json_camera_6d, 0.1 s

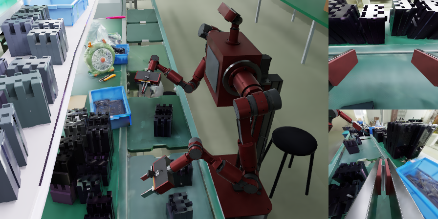R -131 -115 1838, -23 81 -54, -97 -14 21, 4. L -89 346 1314, -77 56 29, -9 -55 83, 91. Camera 1171, 0 -83 -56
{"right": {"position": [-0.131, -0.115, 1.838], "rotation": [-0.093, -0.570, -0.816, -0.969, -0.138, 0.207], "gripper": 0.004}, "left": {"position": [-0.089, 0.346, 1.314], "rotation": [-0.630, -0.615, -0.474, -0.085, -0.551, 0.830], "gripper": 0.091}}

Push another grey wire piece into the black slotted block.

{"right": {"position": [-0.070, -0.115, 1.836], "rotation": [-0.039, -0.729, -0.684, -0.990, -0.067, 0.127], "gripper": 0.000}, "left": {"position": [-0.089, 0.347, 1.315], "rotation": [-0.631, -0.615, -0.473, -0.085, -0.550, 0.830], "gripper": 0.091}}
